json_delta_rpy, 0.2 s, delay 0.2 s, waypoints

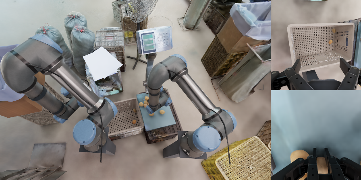R 443 -106 362, -2 5 -100, -99 -14 1, 20. L 304 430 589, 8 -29 -95, 26 -92 30, 87. Camera -138 46 1708, 47 2 -88, 5 -100 1

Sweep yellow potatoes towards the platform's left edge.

{"right": {"position": {"x": -1.6, "y": 30.0, "z": 0.0}, "rotation": {"roll": 0.2, "pitch": -0.7, "yaw": 0.0}}, "left": {"position": {"x": 0.5, "y": 0.3, "z": 0.0}, "rotation": {"roll": 0.5, "pitch": 0.1, "yaw": 0.0}}}
